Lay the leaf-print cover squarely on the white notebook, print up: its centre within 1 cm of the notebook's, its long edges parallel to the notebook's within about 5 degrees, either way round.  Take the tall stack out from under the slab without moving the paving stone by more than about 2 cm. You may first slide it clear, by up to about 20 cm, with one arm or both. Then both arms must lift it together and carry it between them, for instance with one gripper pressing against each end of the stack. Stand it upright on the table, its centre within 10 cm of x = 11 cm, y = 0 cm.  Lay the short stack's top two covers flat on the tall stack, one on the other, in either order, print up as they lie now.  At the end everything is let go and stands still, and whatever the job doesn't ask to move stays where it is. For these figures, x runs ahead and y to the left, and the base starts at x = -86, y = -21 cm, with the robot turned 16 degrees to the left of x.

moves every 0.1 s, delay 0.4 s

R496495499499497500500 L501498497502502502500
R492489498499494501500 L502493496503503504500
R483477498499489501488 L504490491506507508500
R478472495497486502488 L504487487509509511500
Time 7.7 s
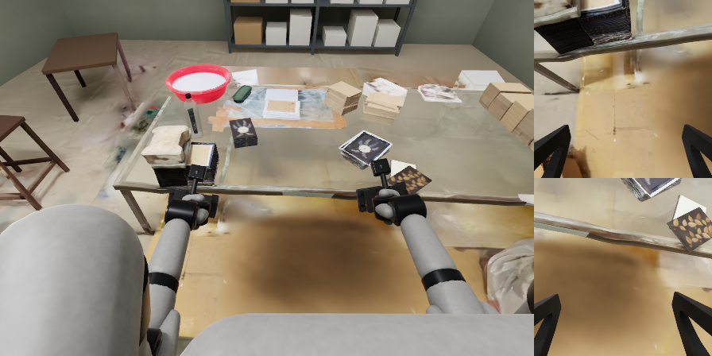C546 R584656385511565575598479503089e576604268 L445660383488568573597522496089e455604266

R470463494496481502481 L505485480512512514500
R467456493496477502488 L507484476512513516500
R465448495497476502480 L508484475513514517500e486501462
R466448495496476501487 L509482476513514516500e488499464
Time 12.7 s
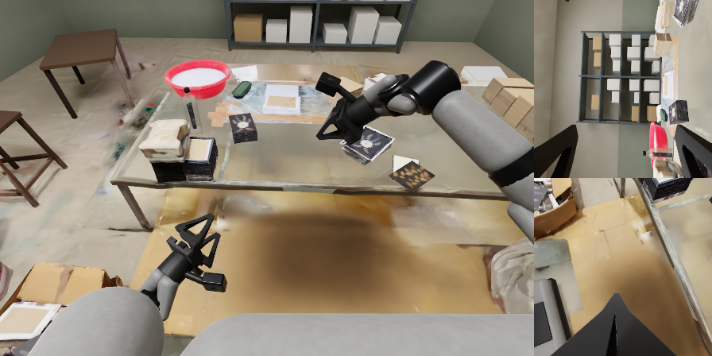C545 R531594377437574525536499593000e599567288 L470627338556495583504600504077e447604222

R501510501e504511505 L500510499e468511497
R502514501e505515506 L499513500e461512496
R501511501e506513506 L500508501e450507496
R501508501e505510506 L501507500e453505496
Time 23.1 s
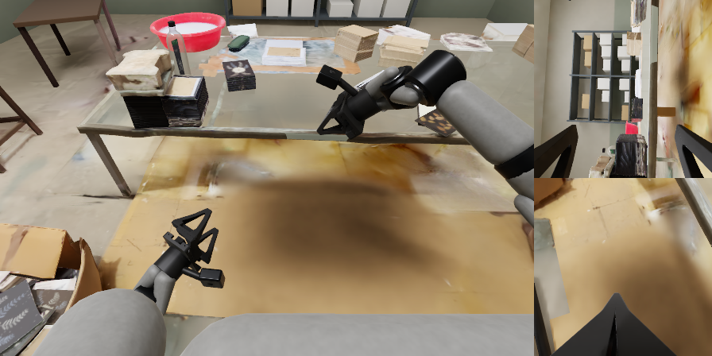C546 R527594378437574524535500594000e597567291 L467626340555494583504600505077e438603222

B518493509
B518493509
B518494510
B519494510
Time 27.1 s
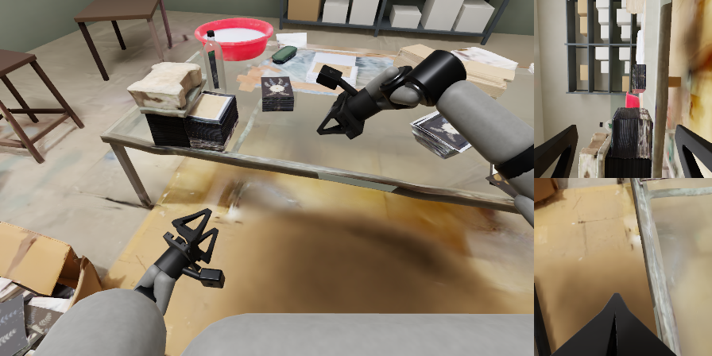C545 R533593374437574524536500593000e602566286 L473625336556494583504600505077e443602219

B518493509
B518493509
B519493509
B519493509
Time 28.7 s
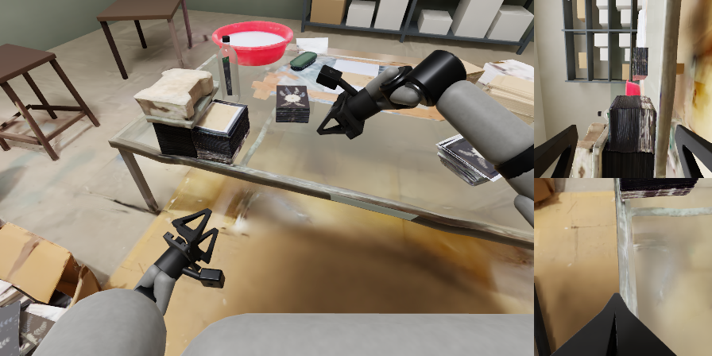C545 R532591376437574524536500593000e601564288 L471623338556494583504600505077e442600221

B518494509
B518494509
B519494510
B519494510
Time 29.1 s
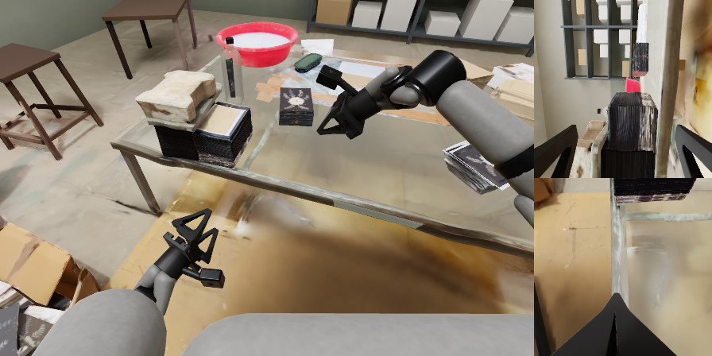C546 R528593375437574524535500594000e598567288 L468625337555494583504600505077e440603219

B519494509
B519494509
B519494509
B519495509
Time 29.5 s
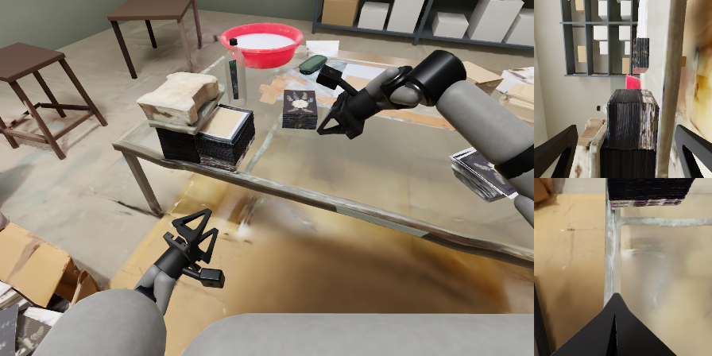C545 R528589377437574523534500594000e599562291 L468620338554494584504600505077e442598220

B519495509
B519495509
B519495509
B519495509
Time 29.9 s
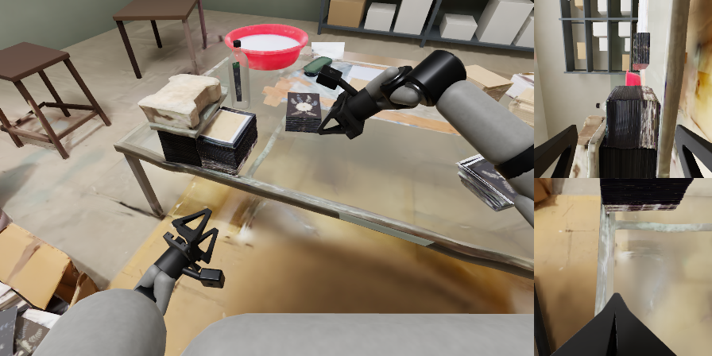C545 R529591378437574523535500594000e600564291 L469623340555494583504600505077e442600222

B519496509
B519496510
B519496510
B519496510
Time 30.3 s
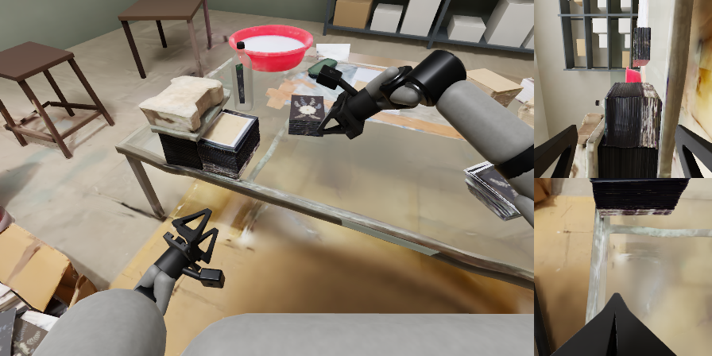C546 R535591377437574523535500594000e606564290 L475623338555494583504600505077e447601221

B519495509
B519495509
B519495509
B519496509
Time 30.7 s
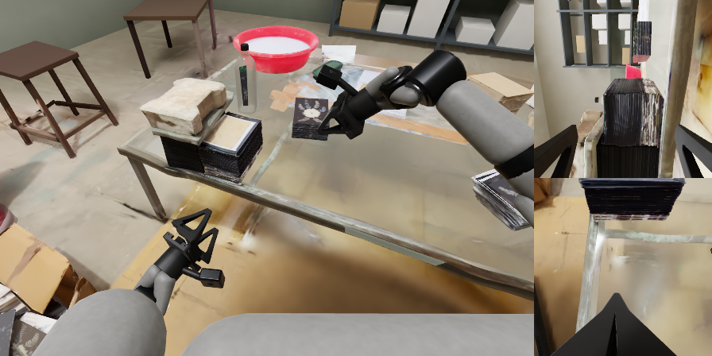C545 R529590378437574524535500594000e599563291 L469622339555494583504600505077e441599222

B519496509
B519496509
B519496509
B519495509
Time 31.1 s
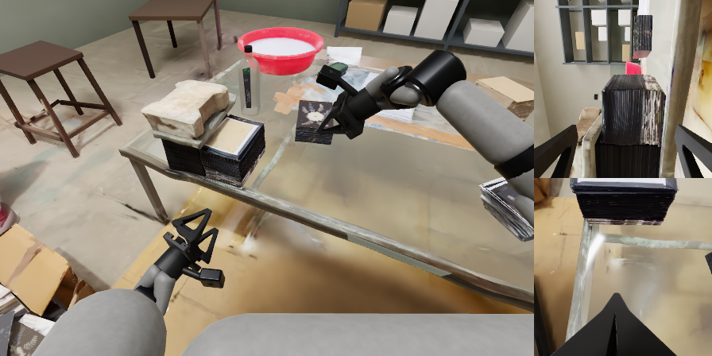C545 R530592377437574524535500594000e600565290 L469624338555494583504600505077e441601221

B519495509
B519495509
B519496509
B519496509
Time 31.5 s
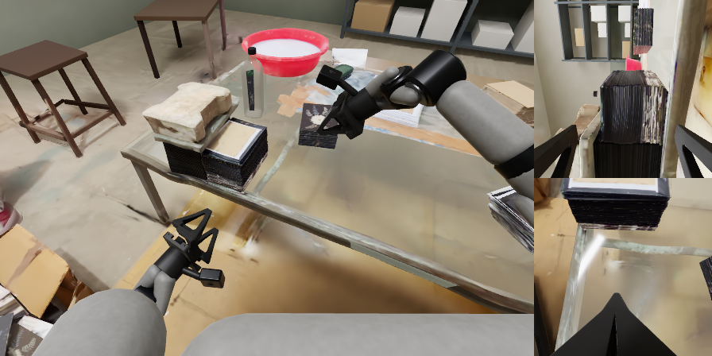C546 R530592378437574524535500594000e601565290 L470623339555494583504600505077e442601221

B519496510
B519496509
B519495510
B519495509
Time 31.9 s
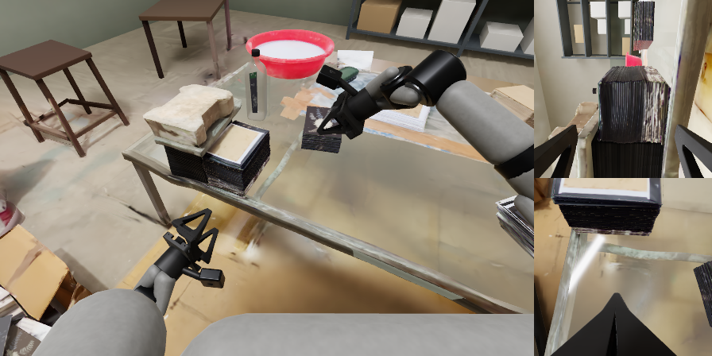C546 R528592375437574524536500593000e597565287 L467624337556494583504600505077e438601220

B519495509
B520495509
B520496509
B520496509
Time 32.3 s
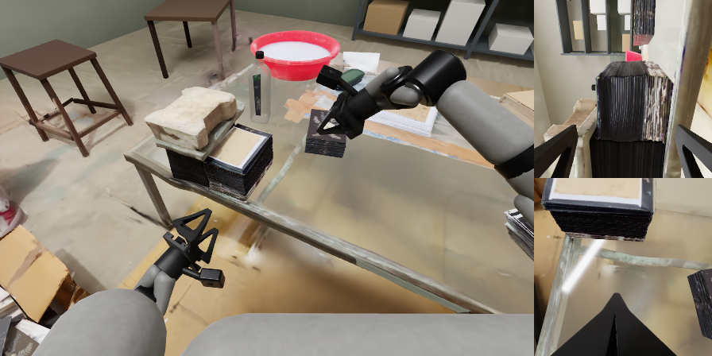C546 R527589379437574524536500593000e597562291 L467621341556494583504600505077e438598224

B519496509
B519495509
B519495510
B519495510
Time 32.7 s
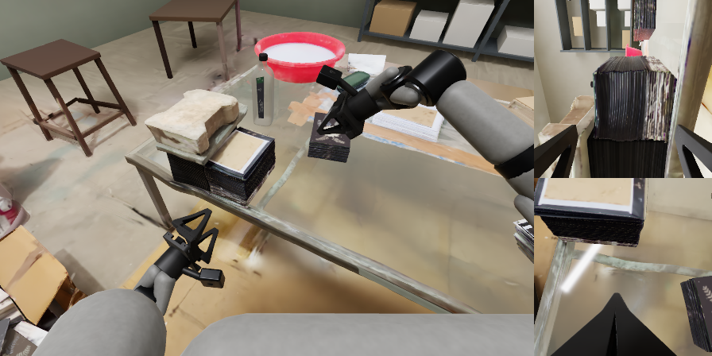C546 R530592378437574524535500594000e599565290 L469624339555494583504600505077e440601222

B519496510
B519496509
B519496509
B519495509
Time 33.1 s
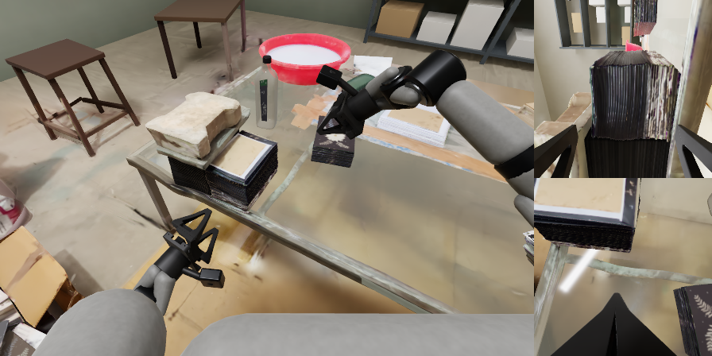C545 R526591375437574524535500594000e596565287 L466623336555494583504600505077e438601218

B519495509
B519495509
B515497506
B510498504
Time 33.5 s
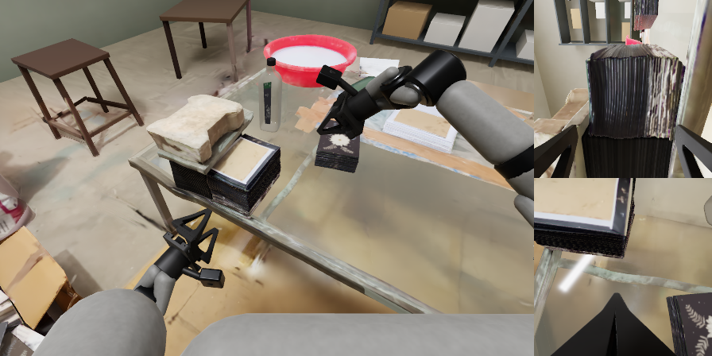C546 R529591378437574524535500594000e599564290 L469623339555494583504600505077e441600222

B505499502
hold
hold
hold
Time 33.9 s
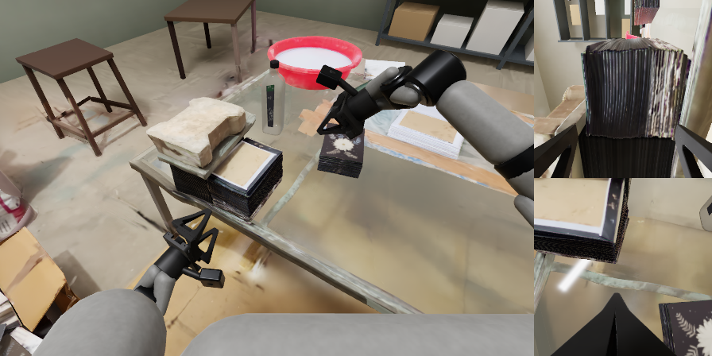C545 R526590380437574524535500594000e596563292 L466622341555494583504600505077e437599223

R494506505500498500500 L501501503
R488511509500496501500 L503501505
R476520517500492502500 L505502509499499500500e515512504
R465525521501489503500 L505501513e520515507
R458530525501487504500 L506499515
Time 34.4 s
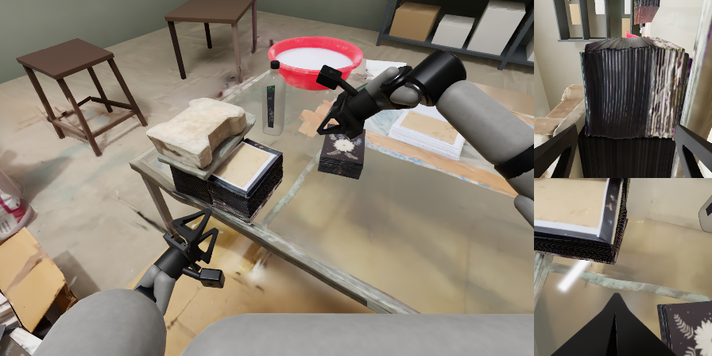C545 R526591379437574524535500594000e595563293 L466622340555494583504600505077e438600223

R454531527500486505500 L506501517501499500500
R460530522500489504500 L507502515
R463528514501491503500 L506502513e517511510
R472530506501495502500 L503502512e519511508
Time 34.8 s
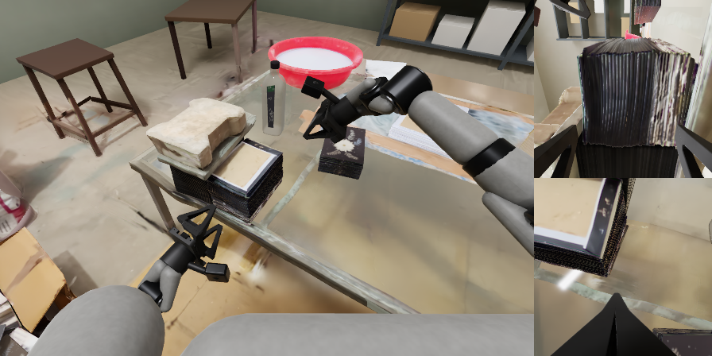C545 R517600387434573517525499597000e587565298 L468621344554494584504600505077e442602225

R479533503 L504502511
R485528502 L503502509
R490526500 L503503507
R491513496 L504504507e512507505
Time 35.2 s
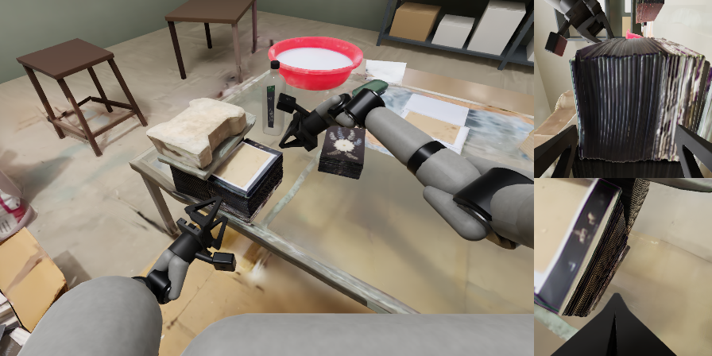C545 R503614394429570508511500599000e570566306 L471621349554493584504600505077e445605229

R492504495 L505504509e515508507
R495501495 L505502509
R497502494 L504502508
R498505493499500500500 L505502507
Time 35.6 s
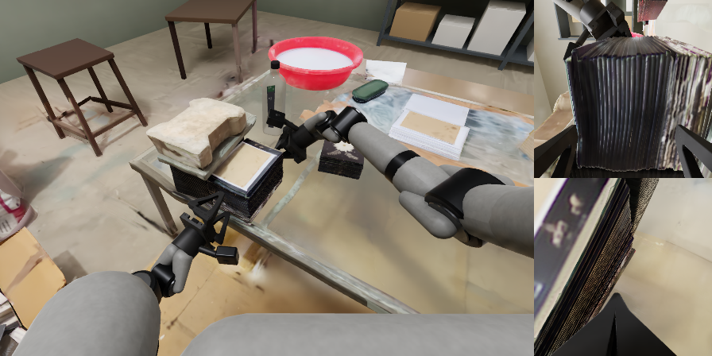C545 R499623394429570507510500600000e563568307 L471620352554493584504600506077e447606231

R495506491498498500500 L506503506
R495506492 L504503505e510505504
R496507492 L505503504e510505503
R496507492 L503502503
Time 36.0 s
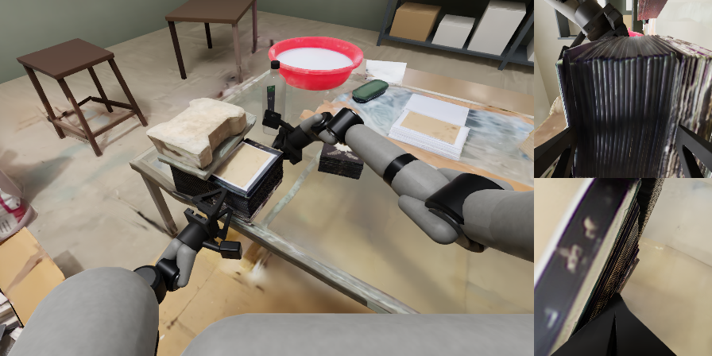C545 R496623393429569508510498599000e563569306 L473620355554493584504600506077e451608234

R495507492 L503502503
R495507492 L502502503
R495506492 L502502503
R495506492 L502502503
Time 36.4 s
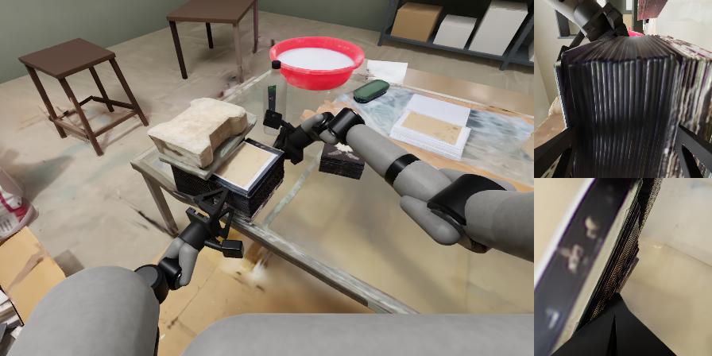C545 R496623393429570509511498599000e564569306 L474620355554493584504600506077e453609235

R495506492 L502502503
R495506492 L502502503
R495507492 L502503503
R495507492 L502502503
R495506492 L502502503
R494505492 L502502503
R492507491498497501500 L503501503
R490508490497496502500 L504500502
R485506488497495502500 L505497504500500499500
R481504486497495502500 L506495504501501499500
R478500486497494503500 L507492505502501499500
R476497486498494504500 L507487506503501499500e513506507
R476494486498493504500 L508485506503501499500e514506507
R477493486498494504500 L507483506504501498500
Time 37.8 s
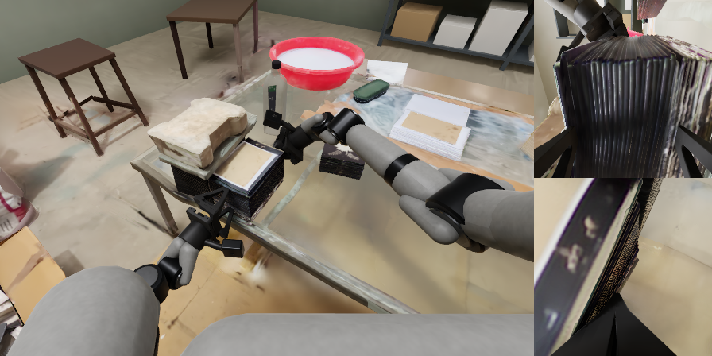C545 R496623394429570509510498599000e563569306 L474620355554493584504600505076e453609235

R480494484498494504500 L510484504504501498500
R482494483498493504500 L512485502504501498500
R487497480497493504500 L516486500504501498500
R489497478497493504500 L519486498504502497500e516505499
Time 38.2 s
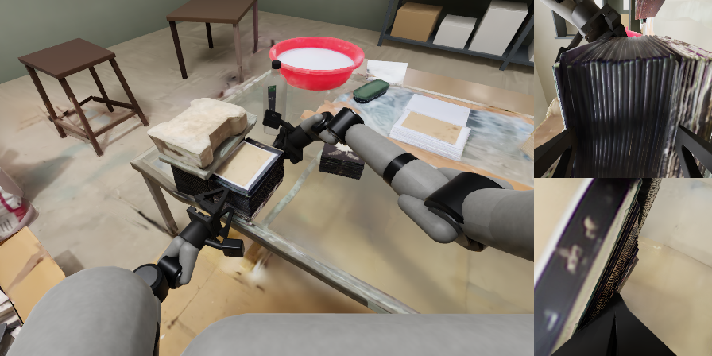C545 R496623394429570509510497599000e563569306 L474620356553495584503600505076e456609235

R494497474497494505500 L523486495504501497500e519505496
R497498472497494505500 L524485494504501497500
R500499471497494504500 L527486492504501498500
R500498471497494504500 L526485493504501498500
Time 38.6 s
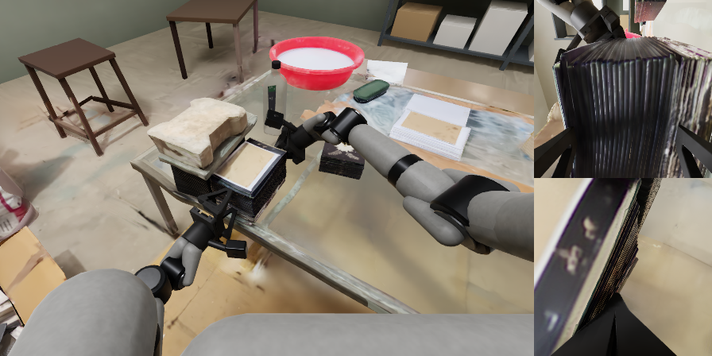C545 R498623393429570509510497599000e566570305 L476620355554495584503600505077e458610234

R501494470497494504500 L526481492503502497500
R501491469497495505500 L524478493503502497500
R502487470497496505500 L524474494504503498500
R502485470497497505500 L523473494504503498500
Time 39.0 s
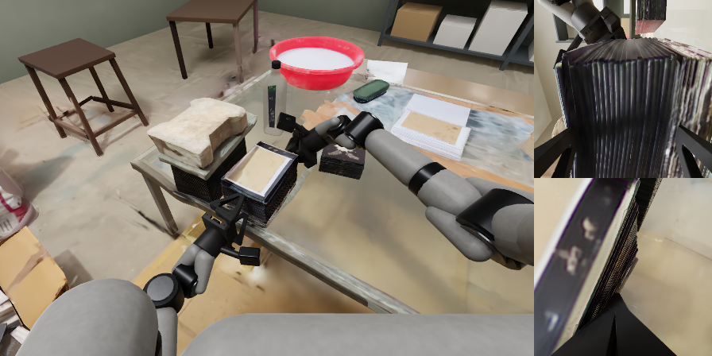C545 R506622389429570510511497599000e575572301 L484620350554494584503600505077e463610229

R503484470497498505500 L523472495504504498500
R504485470497498505500 L523473495504505498500
R504489470496498505500 L524477495504506498500
R504492469496498506500 L524480494504506498500
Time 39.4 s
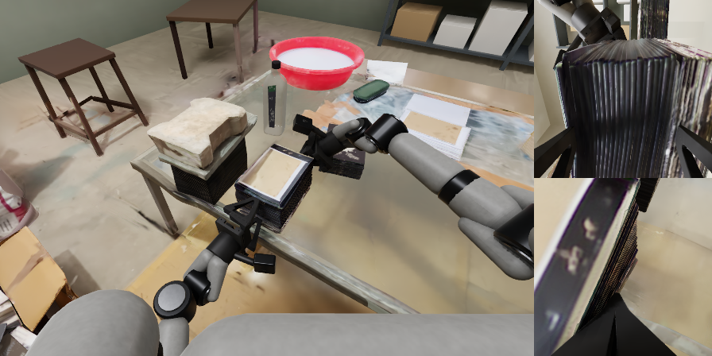C545 R514620384430570511513497599000e584572296 L492618346557495582504600504077e466610225

R504496469496499506500 L525483493503507498500
R504499469496499506500 L525485494503507498500
R504499470497499505500 L524486494503507498500
R504498470497499505500 L525486494504507497500
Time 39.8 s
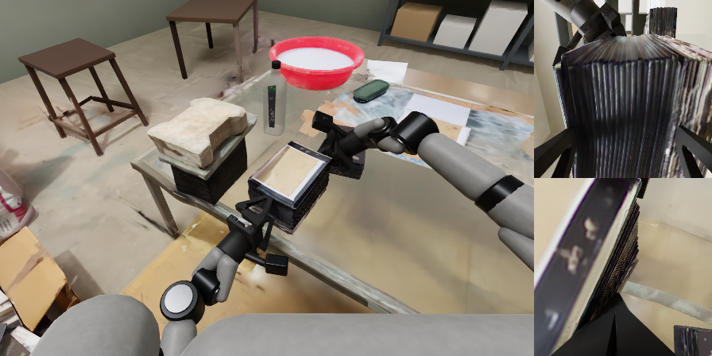C545 R525615379430570516520497598000e595571288 L500613343561494579504600505077e467609222

R504498470497500506500 L525486495504507497500e492502507
R504498471496500506500 L525486495504508497500e490502508
R504499471496500506500 L523486496504507498500
R504498471497500506500 L523486497504507498500
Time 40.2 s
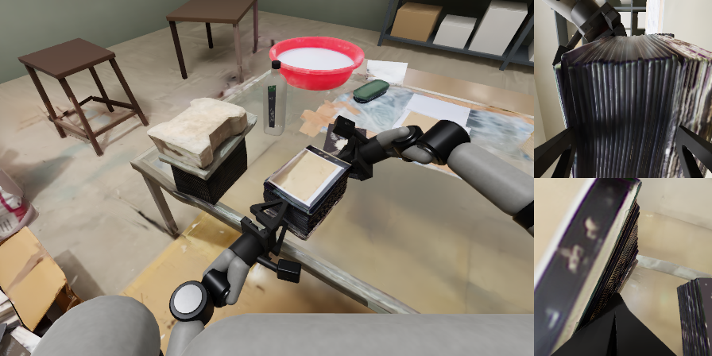C545 R535615374431570521527497596000e602570281 L507612340566495575504600503077e467609222

R505498472498500505500 L523486497503507497500
R505499472497500505500 L524487497503507497500
R505499473497500506500 L525486496503507497500
R505499473498501506500 L525486496503508497500e494503513
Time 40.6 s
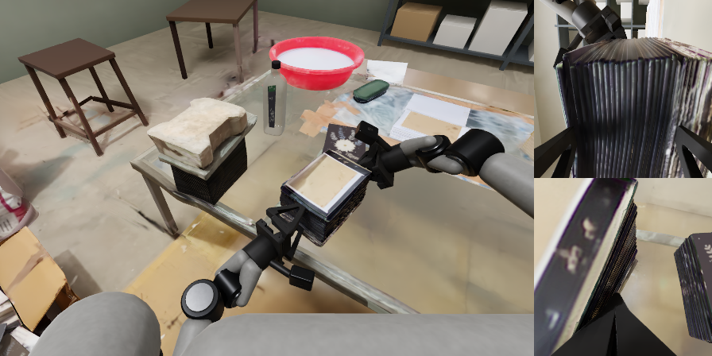C545 R547614368433569528536498593000e610567271 L516612336573494568505600503077e464609223

R505499474498501505500 L525486496503508497500e493503515
R506500474498501505500 L524487497503508497500
R506499475498500505500 L524487498503507497500
R507500475498501504500 L524487498503507498500
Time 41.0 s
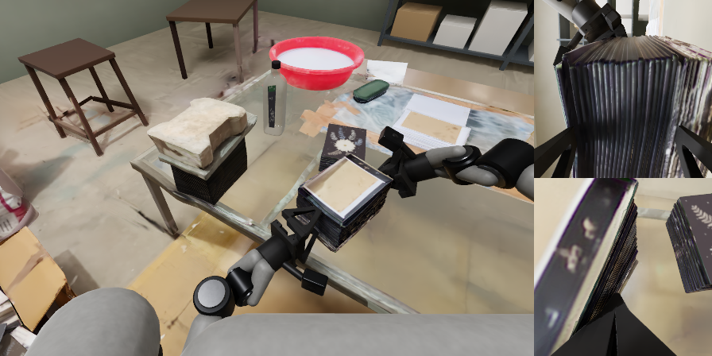C545 R558614363436569534544498590000e616561263 L524612334579494561505600503077e463609225

R506501475497501503500 L525488498503507497500
R507501475497501503500 L526488497502507497500
R508500477497500503500 L527486498502507497500
R504494482499500505500 L526483499503507496500
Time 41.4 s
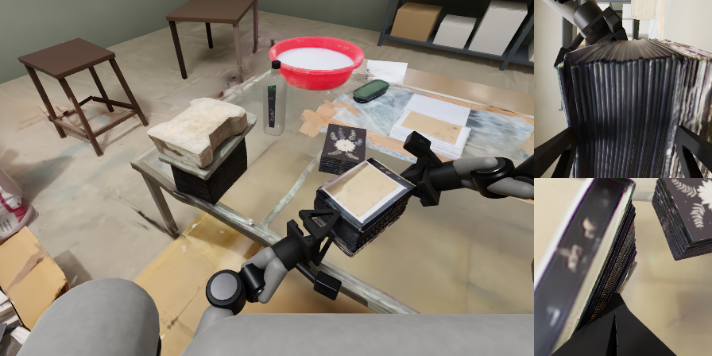C545 R568613358438567541553497585000e620548259 L533612331584493553506600503077e461609229

R503492484500501505500 L527481500504507496500
R503493484501501505500 L527481499504507496500
R502493484501500505500 L528481498503507495500
R502494485500501505500 L528481498503507495500
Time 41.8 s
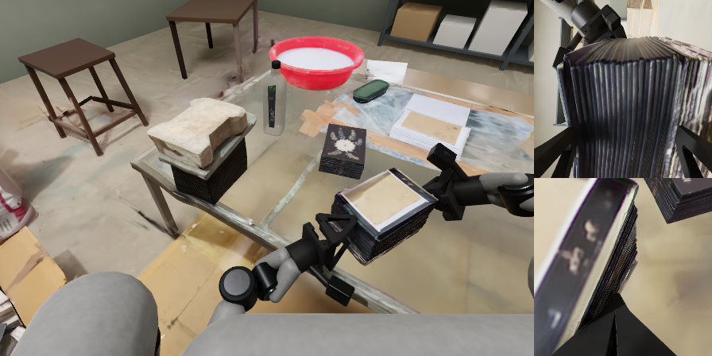C545 R578616351442569543559499581000e618526263 L540613329588495547505600501077e462610232

R502494486500501505500 L529481497503507495500
R501494487501500506500 L529480497503508495500
R499496488501500506500 L528482497502508495500
R497498489501499506500 L526484497502507495500
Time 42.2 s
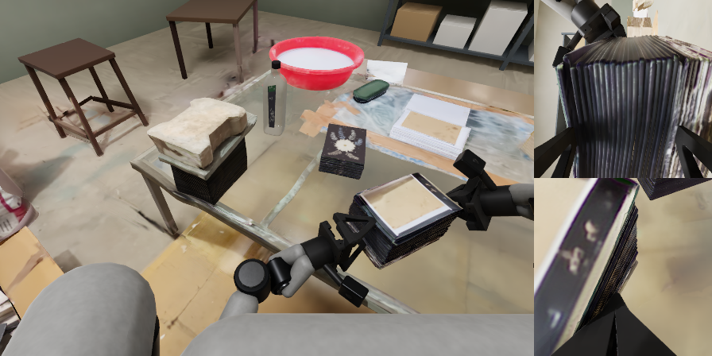C545 R588616346446569549566498575000e616518262 L548613327592495539505600501077e464610237

R494500490501499505500 L524485498503506495500
R491501492501498505500 L522486498503505495500
R487501495501497506500 L518486499503504495500
R484501496501496506500 L516485499502504495500
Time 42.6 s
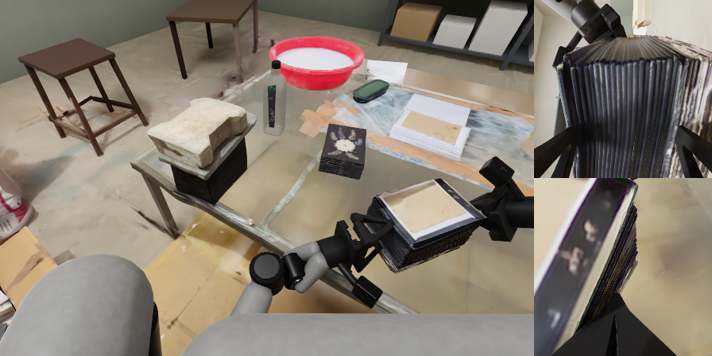C545 R599616341451569554573499568000e614514261 L558614326595495530505600500077e467611243

R480503497501496506500 L512486499502503495500
R478504498501495506500 L511488498502502495500
R477504499501495506500 L510489498502502495500
R477504499502495506500 L510488499502502495500
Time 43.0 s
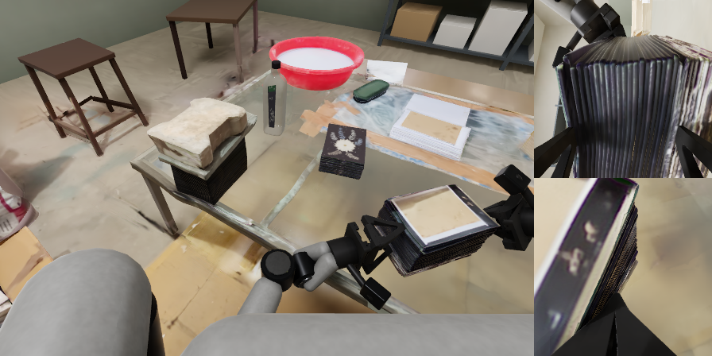C545 R605618338455570556576498565000e614513261 L562615325597495525505600501077e469611247

R476503501502494506500 L510487500502501495500
R476503501502494506500 L509487500502501495500
R476502500501495506500 L509488499502501496500
R477502499500495505500 L508488500502501496500
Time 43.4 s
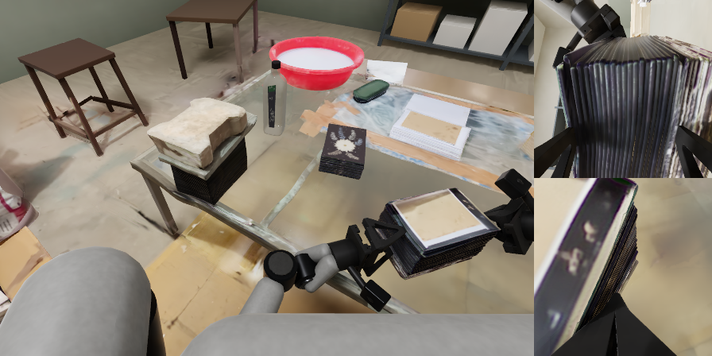C545 R606620337455569556577499564000e615515261 L563618325597494524506600500077e469610248

R483502499500496504500 L506490501501501497500
R489502498500497502500 L503494502
R495503498500498501500 L500497503500500498500
R501503498499499500500 L497499503500499499500
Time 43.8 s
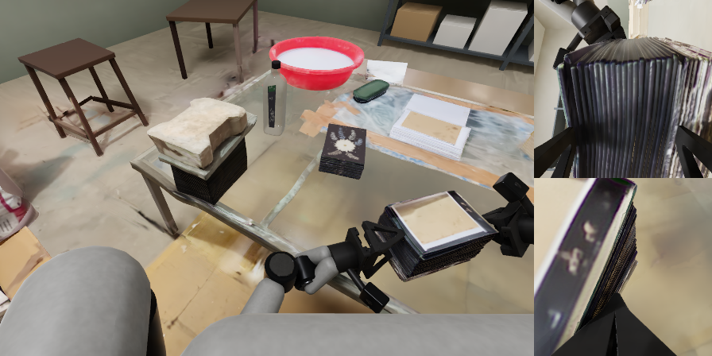C545 R606622337455569556577499564000e616517261 L563619324597495524505600500077e469610248

R505501500 L493499502
R508500500 L490498500
R509496502 L489497498
R510493503 L489495496
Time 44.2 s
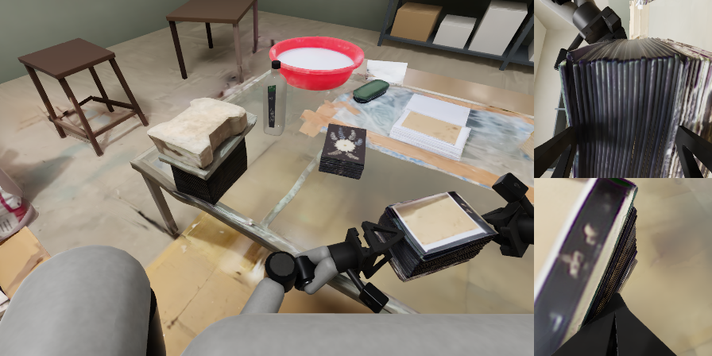C545 R606622337455569556577498564000e616517261 L563620324597494523506600501077e469610249

R507490503 L493493496
R506489503 L495495497
R507479503 L494489496
R510469504 L490483496e498502490
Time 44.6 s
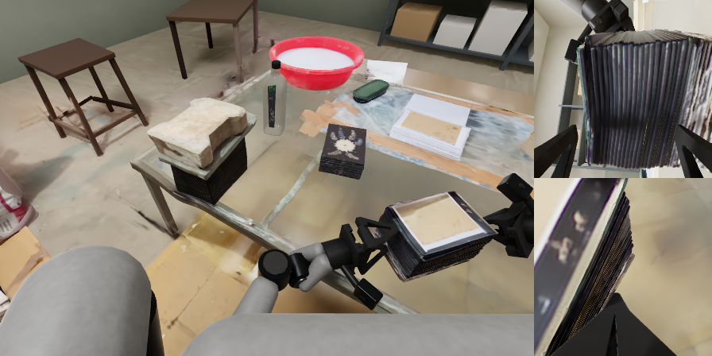C545 R608622337454570555576500565000e616517261 L560617325597492525507600502077e467610248

R509461505 L491479496
R506459504 L495477496
R502475502 L498487496
R500491501 L500498498
